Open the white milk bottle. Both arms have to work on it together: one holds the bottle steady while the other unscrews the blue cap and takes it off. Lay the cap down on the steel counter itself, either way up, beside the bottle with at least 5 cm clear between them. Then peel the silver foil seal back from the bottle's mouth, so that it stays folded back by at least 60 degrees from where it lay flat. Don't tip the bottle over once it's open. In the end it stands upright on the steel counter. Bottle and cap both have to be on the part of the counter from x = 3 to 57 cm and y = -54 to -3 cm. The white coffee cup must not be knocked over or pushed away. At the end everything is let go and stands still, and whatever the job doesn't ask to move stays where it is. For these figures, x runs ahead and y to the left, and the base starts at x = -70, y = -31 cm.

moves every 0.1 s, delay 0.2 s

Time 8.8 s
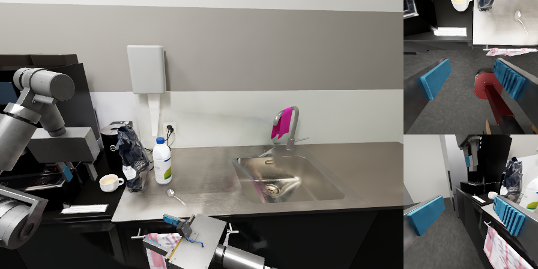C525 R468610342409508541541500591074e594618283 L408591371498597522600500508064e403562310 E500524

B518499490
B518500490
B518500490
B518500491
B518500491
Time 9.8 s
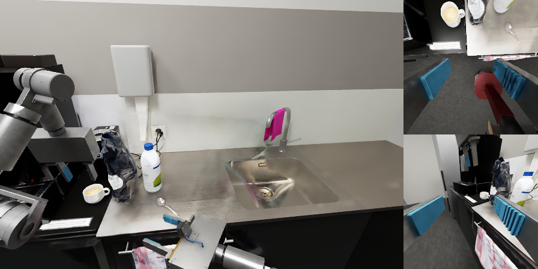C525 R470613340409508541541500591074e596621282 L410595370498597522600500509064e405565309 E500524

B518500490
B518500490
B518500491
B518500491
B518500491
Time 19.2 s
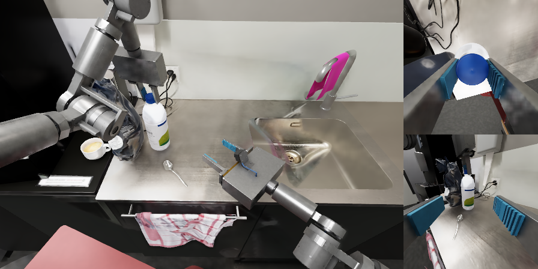C544 R507604342430508571571500570074e604612241 L456594389506598517594499467038e430564336 E521545

L509493494
L509493494500502500490
L510493493500503500490
L510493493501503500490
L508493494
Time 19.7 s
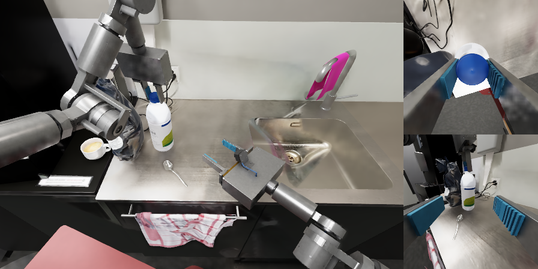C544 R507604342430508571571500570074e604612241 L461591385507599516593499463038e434562336 E521545

L509496493500502500490
L511499492
L511500492500501499490
L511500492500502500490
L511500492
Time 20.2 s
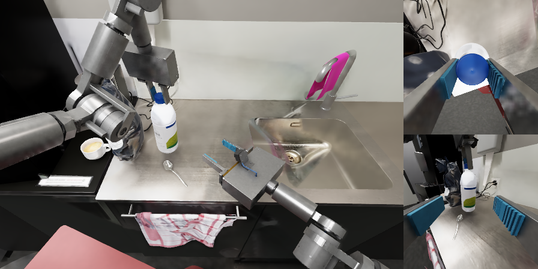C544 R507604342430508571571500570074e604612241 L467589381508598516592499460038e437562335 E521545

L511500492501501500490
L507500495
L507500495500501500490
L510500493500502500490e500500500
L511500492e500501500
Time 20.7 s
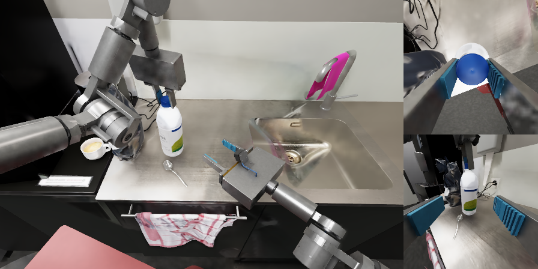C544 R507604342430508571571500570074e604612241 L472590377508598516591500457038e441564333 E521545

L510500492500502499490
L511500491
L511500491500501500490
L507500495
L507500496501501500490
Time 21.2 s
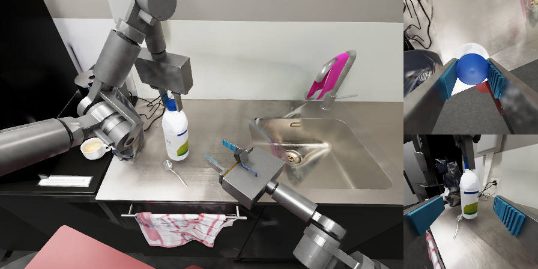C544 R507604342430508571571500570074e604612241 L477590372509598515589499455038e443564333 E521545

L510500493e499499501
L511500491500502500490e499498501
L510500492
L511500492500501500490
L512500492500502500490
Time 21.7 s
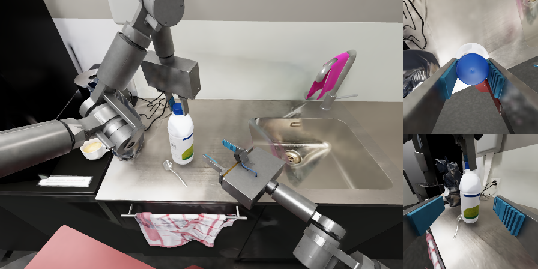C544 R507604342430508571571500570074e604612241 L482591368509598515588500453038e444564332 E521545

L507499495
L507499495e497498502
L510500493500501499490e497498502
L511500492
L511500492501502500490
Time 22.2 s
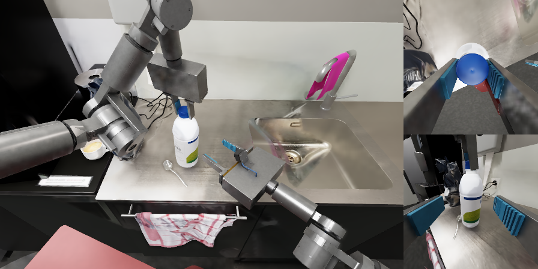C544 R507604342430508571571500570074e604612241 L487591365509598515587500451038e446564331 E521545

L511500492
L510500492500501500490
L507500495e497496502
L506503495500502500490e494498503
L507506494500504500490
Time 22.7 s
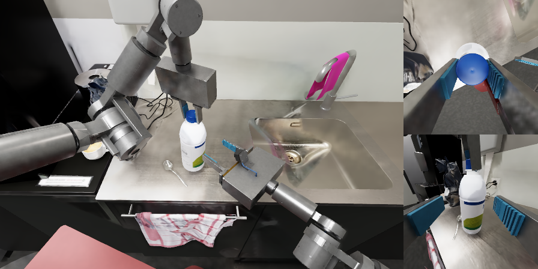C544 R507604342430508571571500570074e604612241 L493592360510598515586500448038e449564330 E521545

L507506495500503500490
L504507497
L501509499
R500497504 L501508500
R499494508 L500506501e493502503
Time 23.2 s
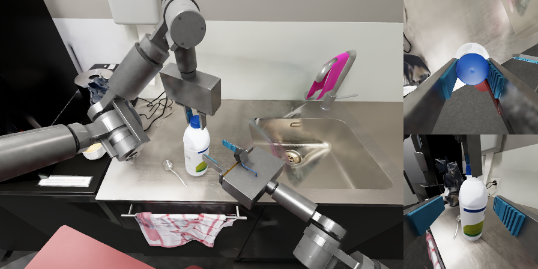C544 R507604342430508571571500570074e604612241 L495595358510598515584500445038e448566330 E521545

R497494510 L500502501500500499530e492499504
R495495510 L500500500500500500530
R494497509 L500499500500507502519
R493498509 L500498500500515504500
R492498509 L500498500499516504500
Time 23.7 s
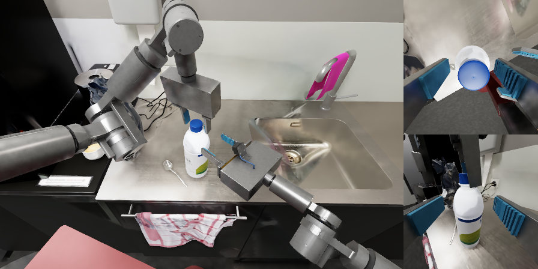C544 R506602346430509571571500570074e603609245 L496597358511598515582499443066e446566331 E521545

R492498509 L500498500499516503500
R492499508 L500497499499516503500
R492500508 L500498499498516504500
R491500508 L500498500498516504500
R492499508 L500497500499515503500
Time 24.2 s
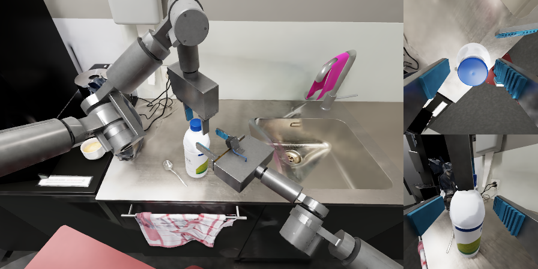C544 R502602351430509571571500570074e598607249 L496596358508599510560503420067e446561332 E521545

R495499504 L500498500500509501500
R495499504 L500499499499508501500
R494500506 L499500499498511502500e506499497
R494500505 L500500500499510502500e506500497
R495500504 L501501499499509501500
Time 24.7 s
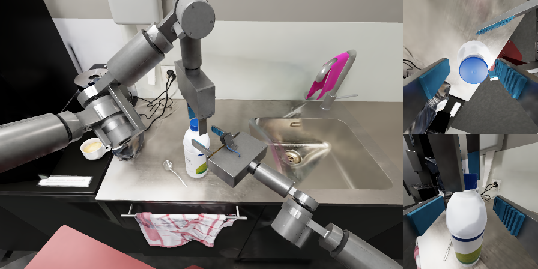C544 R499602355430509571571500570074e594606251 L495595358505600506539504408067e446557332 E521545

R495500504 L499501499499509501500
R496499504 L500501500499508501500
R496499504 L500500500499507501500
R496500503 L500500500499506501500
R497500503 L500500500499506501500
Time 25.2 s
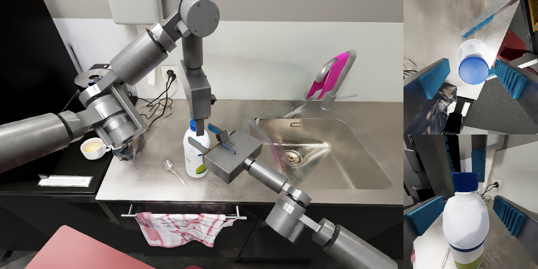C544 R497602357430509571571500570074e591605253 L495596358503600503523502403067e447557332 E521545

R497499503 L500500499499506501500
R497499502 L500500499500506501500e505502497
R497500502 L500500500500505501500e505502497
R497500503 L500500500499504500500
R497499502 L500500500499505500500
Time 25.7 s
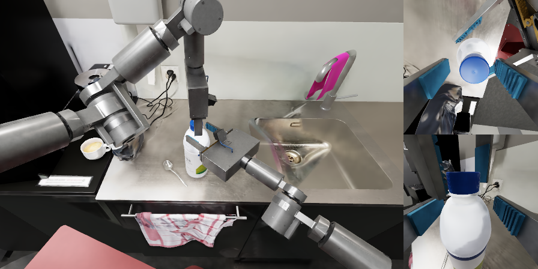C544 R495602359430508571571500570074e589604254 L495596358502600502511502401067e448555331 E521545

R497499502 L500500500499506501500
R497500503 L500500500499505501500
R497500503 L500500500499505500500
R497499502 L500500499499505500500
R497499502 L500500499500505501500
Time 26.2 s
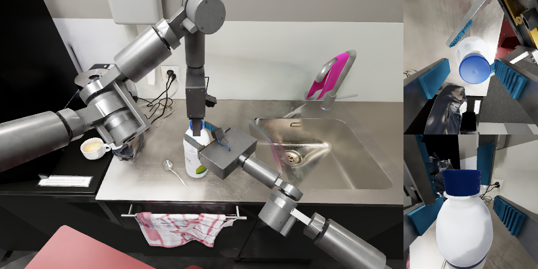C544 R494603360430509571571500570074e587603255 L495597358501600500501500400067e449554331 E521545

R498500502 L501500500500504501500
hold
Le503503498
Le503504499
hold
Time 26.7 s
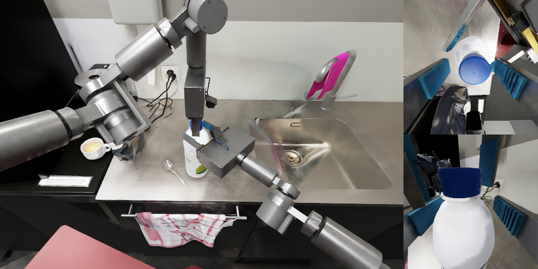C544 R493603361430508571571500570074e586603256 L495596358500600499495499400067e449554331 E521545

hold
hold
hold
R499500499 L499500499
R498501498
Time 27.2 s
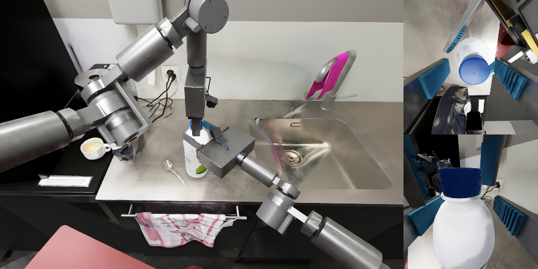C544 R493603361430508571571500570074e586603256 L495596358500600499495499400067e450554330 E521545

R498502498 L499500499
R498503498 L498500499500499500500
R497502498 L498500499
R498502499499501500500
R499501500499501500460 L499500499500500499460
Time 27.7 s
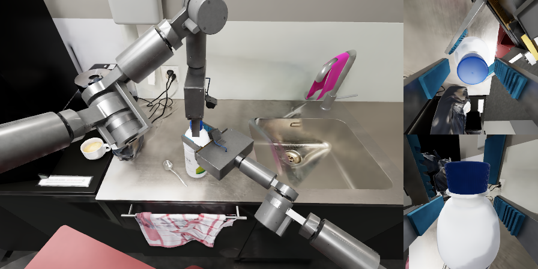C544 R491604360430508571571500570074e585603255 L495597357500600499495499400067e450555330 E521545

R500500500500500500460 L500500499500500499460
R500499499500500500460 L500500500500500500465
R500499499500500500460 L500499500500500500471
R499499500500500500460 L499499500500500500471
L499500500500500500471
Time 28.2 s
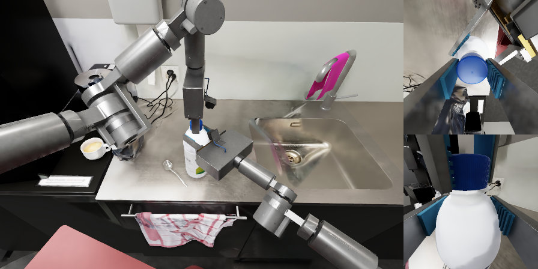C544 R491605360431510572572500569060e584604255 L495597357501600499495499400038e449556331 E521545

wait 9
L500499500500492500490
L500498500500484501490
L500498500500469501490
L501498500500458500490
L501499500500456500490
L500499500500454500490
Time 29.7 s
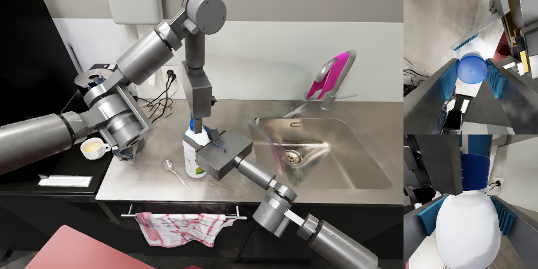C544 R491604360431510572572500569060e584604255 L494597357500600499532499405038e451556330 E521545

L500498500500454500490
L500498500500455500490
L500499500500458500490
L500499500500460500490e501500500
L501495500500471500490e498494502
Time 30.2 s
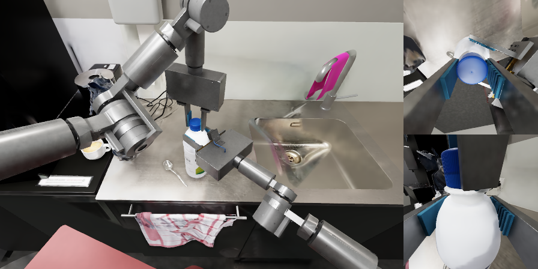C544 R491604360431510572572500569060e584604255 L495596357501600500594499466038e455558327 E521545

L500491500500481500490
L500481500500490500490
L501473500
L501483500
L501494500
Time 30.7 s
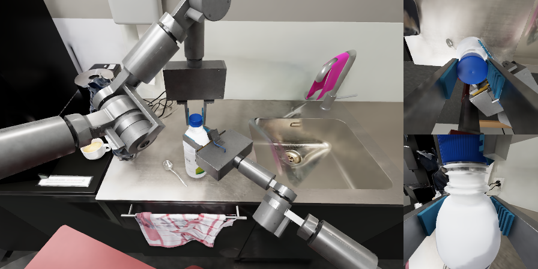C544 R491604360431509572572500570060e584604255 L495591357501600500600499507038e457555326 E521545

hold
R500502500 Le495499504
R501503500 Le495499504
R500501500
hold
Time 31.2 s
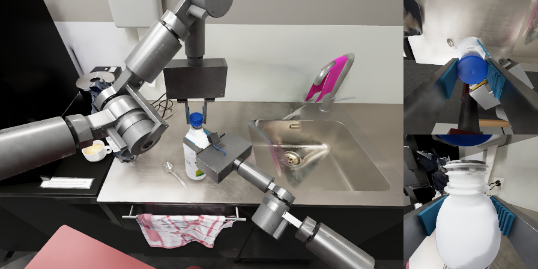C545 R494610359431510572572500570060e586608252 L497593356501600500600499507038e461557323 E521545

hold
hold
hold
hold
L494501498500501500490
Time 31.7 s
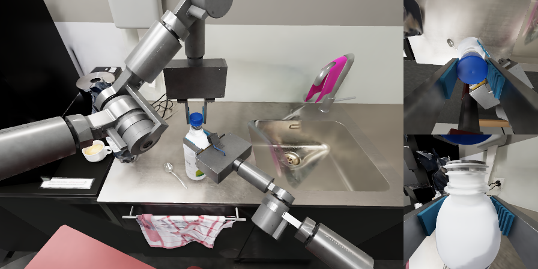C545 R494611359431510571572500570060e586608252 L498593356501600500600499507038e461558323 E521545

L488502497
L487503497500501500490
L487504497500502500490e485510510
L487504496e482509511
L486503496500502501490
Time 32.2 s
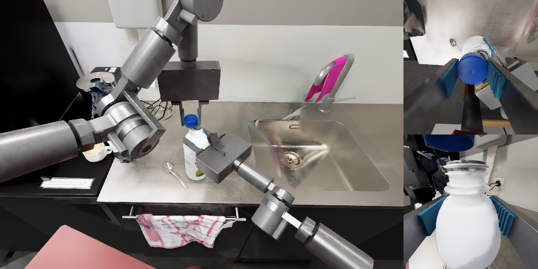C545 R494611359431509571572500570060e586608252 L493594354501600500600499505038e459562324 E521545

L487503497
L489503497
L490505497500501500490e483507508
L489507497500502500490e480507510
L488508497
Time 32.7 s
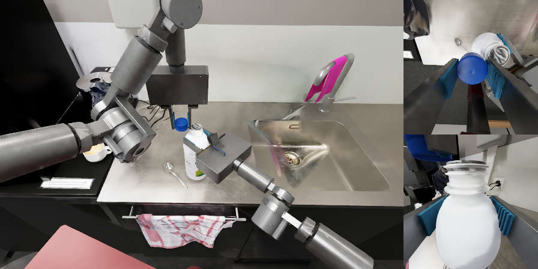C545 R494611359431509571572500570060e586608252 L486596353500600500600500503038e453567327 E521545

L489508497500502500490
L489508497
L489509497e481506507
L490508497500501500490e478503508
L490507498
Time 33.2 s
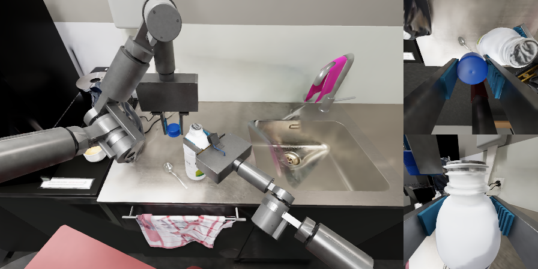C545 R494608359430509571571500570060e586606253 L481598351501600500600499501038e446571330 E521545

L491509498500502500490
L492511498
L492511497500502501490e481503505
L492511497e478501506
L491511498
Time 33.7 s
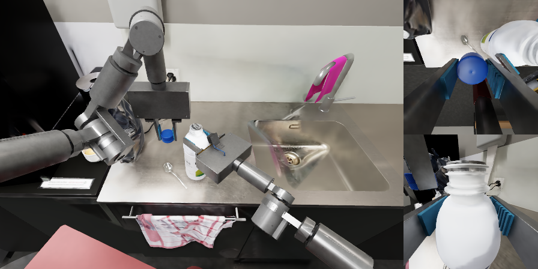C545 R494608359430509571571500570060e586606253 L476604350501600500600499498038e438575332 E521545

L491510498499501500490
L492511498499502500490
L493510498e480501503
L493510498500501500490e478499504
L493512499
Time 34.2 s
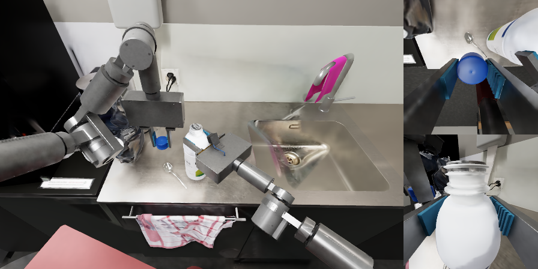C545 R494608359430509571571500570060e586606253 L471610349500600500600500495038e430578333 E521545

L494513498500502500490
L494512498
L494512498e484502501
L494512498500501500490e483500501
L494512499500502500490
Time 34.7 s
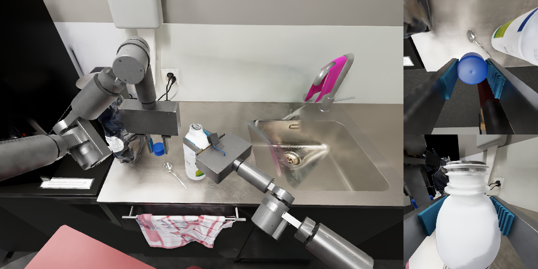C545 R494608359430509571571500570060e586606253 L468615348501600500600499493038e423581333 E521545

L495512499
L495512498500501500490
L496512498500502500490
L496513499
L496513499500501501490
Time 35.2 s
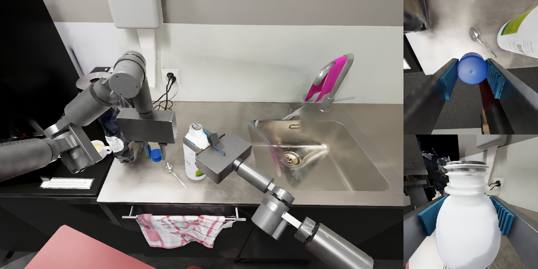C545 R494608359430509571571500570060e586606253 L466622347501600500600499491038e417583332 E521545

L496513499
L496513499500502500490
L496513498
L496512498
L497512499500501500490
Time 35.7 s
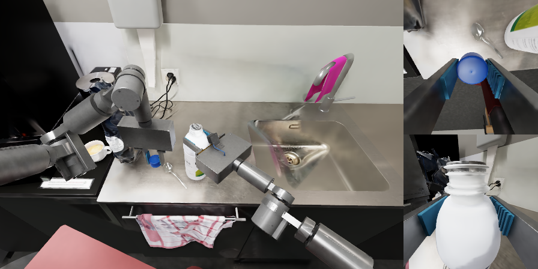C545 R494608359430509571571500570060e586606253 L463630347501600500599499488038e413588330 E521545

L498513500500502500490
L498513499
L498513499500501500490
L498514499500502500490
L497514499
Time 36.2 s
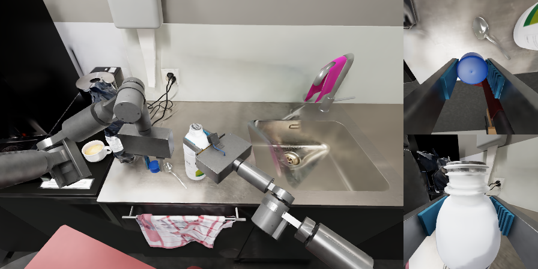C545 R494608359430509571571500570060e586606253 L462637346501600500599499486038e410592328 E521545

L497513499500501500490
L498512499
L499511499500502500490
L499510499
L499509500
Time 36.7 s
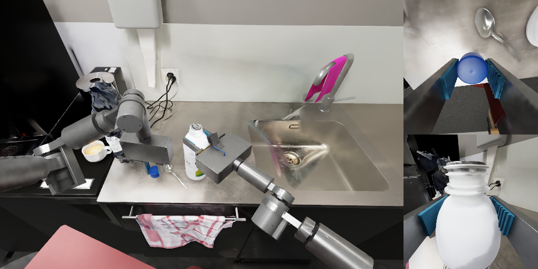C545 R494608359430509571571500570060e586606253 L461644346501600501599499483038e407595326 E521545

L500508500
L500507499500501501490
L499507499
L500506500
L500505500
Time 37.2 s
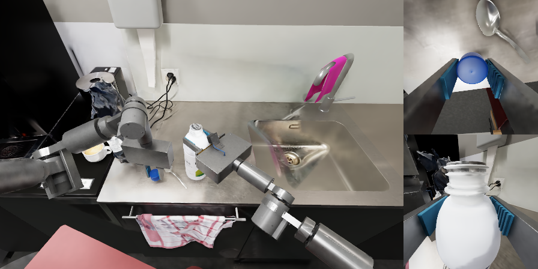C545 R494608359430509571571500570060e586606253 L461648346500600501598500481038e406597325 E521545

L500505499499501500490
L499504499
L499504500
L500504500
L500503500
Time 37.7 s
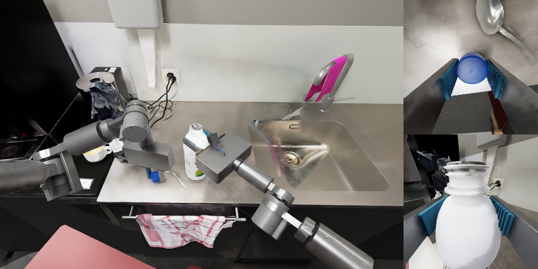C545 R494608359430509571571500570060e586606253 L461651346500600500598500480038e406598324 E521545

L500503500500501500490
L500504499
L500504499
L499503500
L499503500
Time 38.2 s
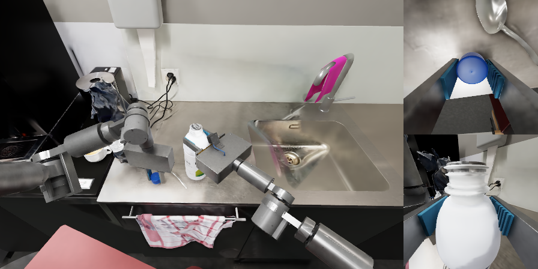C545 R494608359430509571571500570059e586606253 L461653346500600500598500479038e405598323 E521545

L500504499
L500504499500501500490
hold
hold
hold
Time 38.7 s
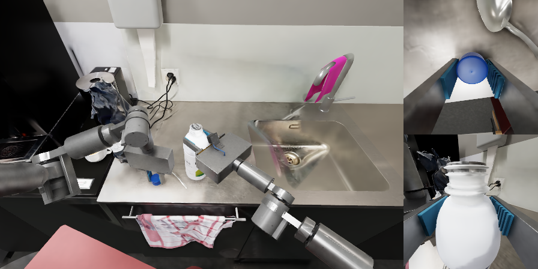C545 R494608359430509571571500570059e586606253 L461655346500600500598500479038e405599323 E521545

hold
hold
L500500500500500500516
L500499500500500500516
L500499500500500500507
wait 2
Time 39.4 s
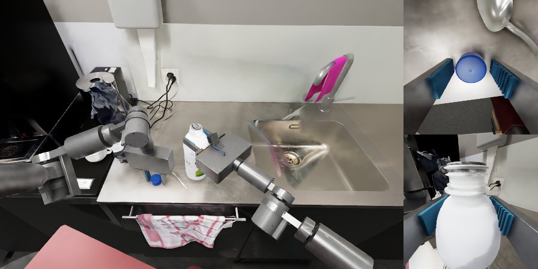C545 R494608359430509571571500570059e586606253 L461655346500600500598500479054e405599323 E521545

hold
L500485500
L500470500
L501460501500506499460
L501455501500511500460
L501454501501511500471
L503453501500512499483
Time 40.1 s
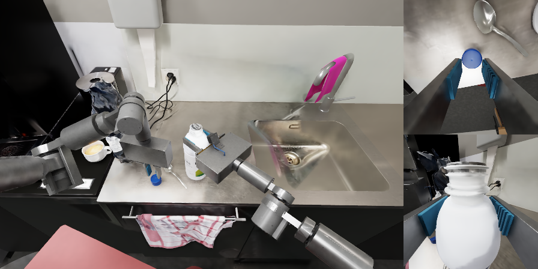C545 R494608359430509571571500570059e586606253 L460643345500600500596500473024e406593327 E521545

L506454501500512500500
L508454501500512500500
L515456502500512499500
L520458503501512500500
L525462504501512500500
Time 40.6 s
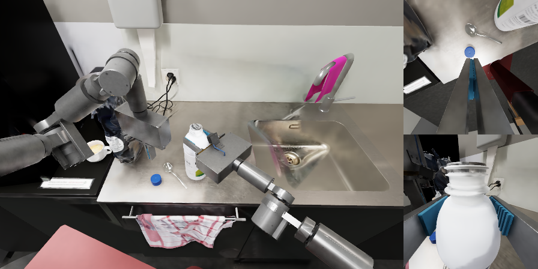C545 R494608359430509571571500570059e586606253 L463618346500600500587500451000e414578334 E521545

L530465504500512500500
L533468504500512500500
L536470504500512499500
L537472504500512500500
L537474504500512500500e544476487
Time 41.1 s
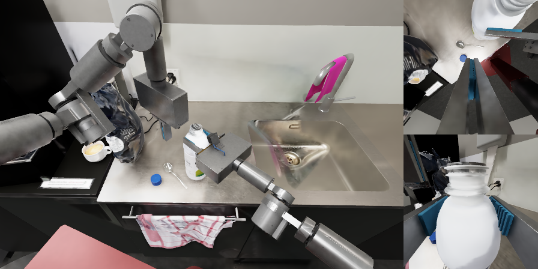C545 R494608359430509571571500570059e586606253 L478599348500600499574499432000e430562336 E521545

L522484502501506500500e528490491
L506496499
hold
hold
hold
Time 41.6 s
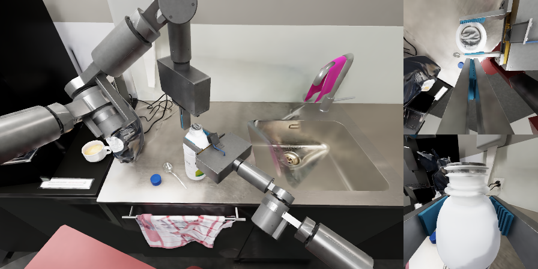C545 R494608359430509571571500570059e586606253 L490591349501600500564500423000e443554333 E521545

L500505501
L500511503499501499500
L500511502
L501510502e505513498
L503510502e508513496
L505506503
L507502505
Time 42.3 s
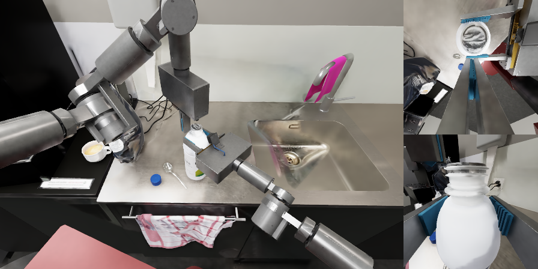C545 R494608359430509571571500570059e586606253 L490596351501600500564499423000e443558333 E521545

L505500504
L503497502
L502497501
L501496501e507501497
L501495501e507501497
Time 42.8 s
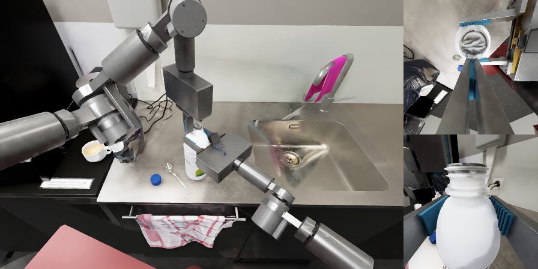C545 R494608360430509571572501570058e586606253 L492597352500600499563499423000e445558332 E521545

L501495500
L501495500
L501495500
L497496497
L494498495
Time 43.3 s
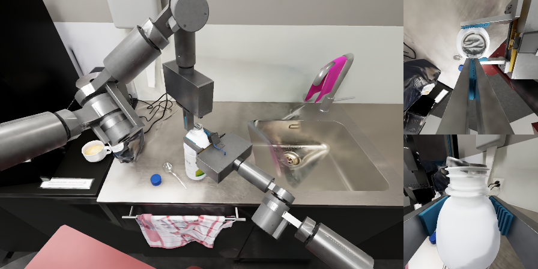C545 R494608360430509571572501570058e586606253 L492595353500600499564499423000e447557332 E521545

L495501496
L497506498
L500506500
L502504501
L504501503
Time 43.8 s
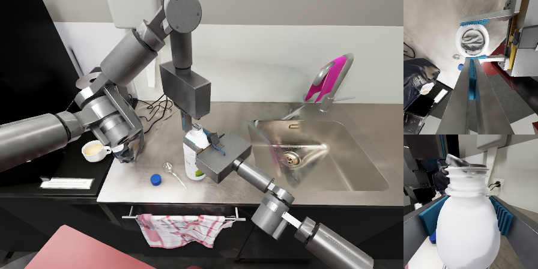C545 R494608359430509571571500570058e586606253 L491595351501600499564499423000e446559332 E521545

L505500504
L504497503
L503495502
L503495503
L503496503
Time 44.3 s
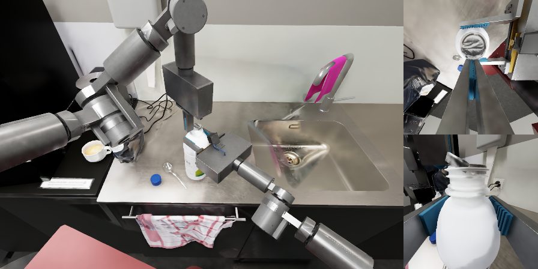C545 R494608359430509571571500570058e586606253 L492596352501600499564499423000e447558332 E521545

L504496503
L505496503
L507497505
L508497506
L505498503
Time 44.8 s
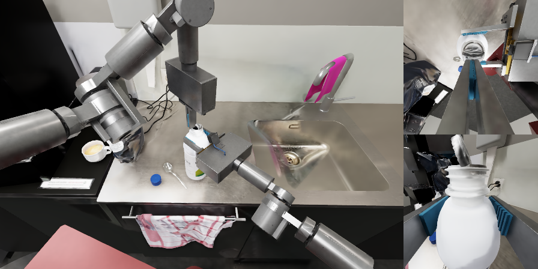C545 R494608359430509571571500570058e586606253 L494594354501600499564499423000e449555331 E521545

L501497500
L498495499
L492491493500500500540
L487488488500500500540
L488489490500500500530
